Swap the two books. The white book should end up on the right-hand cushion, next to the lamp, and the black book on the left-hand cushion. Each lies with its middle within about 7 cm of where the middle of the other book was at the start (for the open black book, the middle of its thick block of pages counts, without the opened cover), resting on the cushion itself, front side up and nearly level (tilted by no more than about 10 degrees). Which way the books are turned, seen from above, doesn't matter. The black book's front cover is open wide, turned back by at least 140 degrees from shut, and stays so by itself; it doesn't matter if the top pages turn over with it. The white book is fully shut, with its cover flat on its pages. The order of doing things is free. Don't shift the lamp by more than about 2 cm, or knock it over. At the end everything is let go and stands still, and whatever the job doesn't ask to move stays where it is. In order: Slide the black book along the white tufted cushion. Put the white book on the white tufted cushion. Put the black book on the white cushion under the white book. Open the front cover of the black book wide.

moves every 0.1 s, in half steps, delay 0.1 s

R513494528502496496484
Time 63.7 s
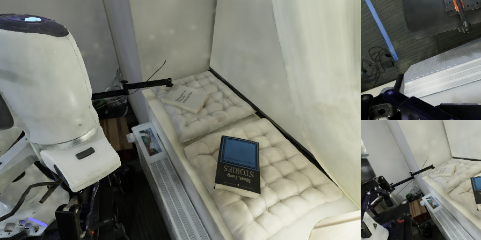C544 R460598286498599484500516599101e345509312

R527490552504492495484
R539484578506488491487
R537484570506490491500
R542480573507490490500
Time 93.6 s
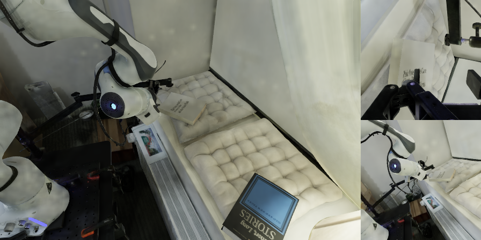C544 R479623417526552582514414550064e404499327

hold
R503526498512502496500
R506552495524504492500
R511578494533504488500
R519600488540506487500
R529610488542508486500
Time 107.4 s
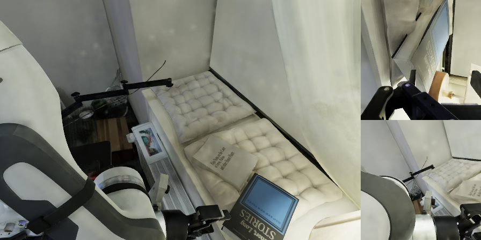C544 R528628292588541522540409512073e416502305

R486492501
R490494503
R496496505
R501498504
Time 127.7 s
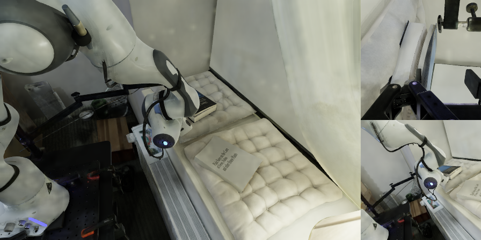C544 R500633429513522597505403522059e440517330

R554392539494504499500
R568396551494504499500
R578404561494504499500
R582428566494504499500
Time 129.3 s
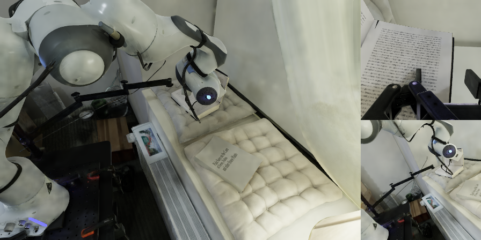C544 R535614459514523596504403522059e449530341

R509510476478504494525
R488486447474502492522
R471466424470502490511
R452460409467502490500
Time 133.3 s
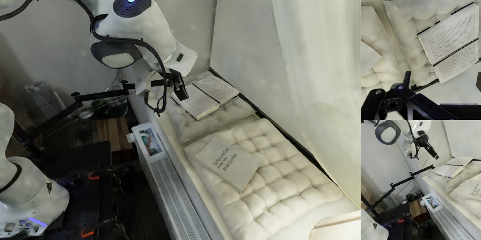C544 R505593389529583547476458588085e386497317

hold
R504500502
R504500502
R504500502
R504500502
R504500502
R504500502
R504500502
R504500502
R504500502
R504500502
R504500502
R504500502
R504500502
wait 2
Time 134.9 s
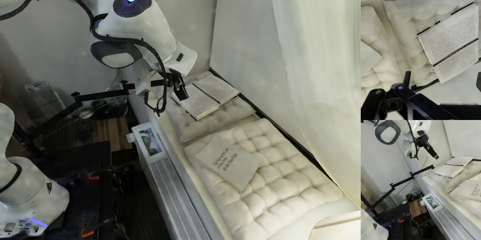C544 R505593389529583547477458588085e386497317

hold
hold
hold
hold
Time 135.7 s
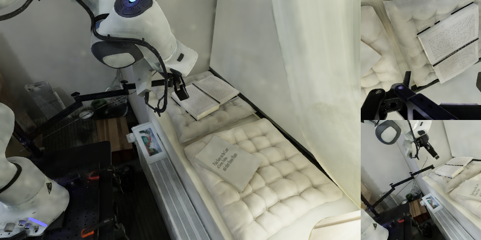C544 R505593389529583547477458588085e387497317

hold
hold
hold
hold
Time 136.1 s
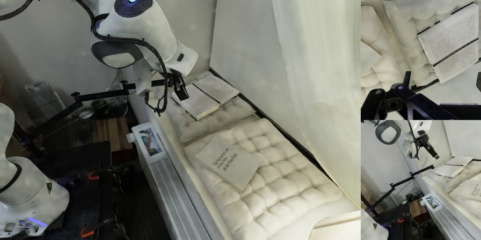C544 R505593389529583547477458588085e387497317

hold
hold
hold
hold
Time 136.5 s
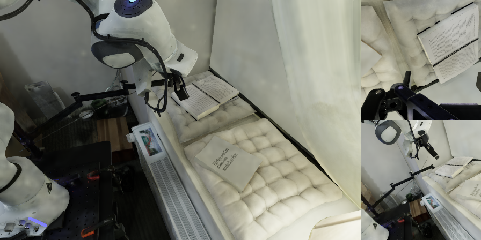C544 R505593389529583547477458588085e387497317

done
